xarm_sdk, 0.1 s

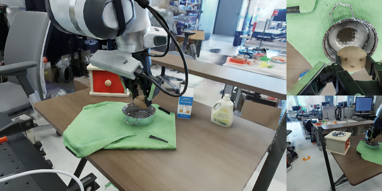R 619 24 59, 23 3 -97, -13 99 0, 44. Camera 245 -346 311, 65 64 -41, 71 -70 4
arm.set_servo_cartesian([618.9, 24.2, 58.5, 179.9, 13.7, -172.7])
arm.set_gripper_position(423)

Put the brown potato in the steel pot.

arm.set_servo_cartesian([605.4, 20.6, 37.9, 180.2, 13.9, -173.3])
arm.set_gripper_position(34)
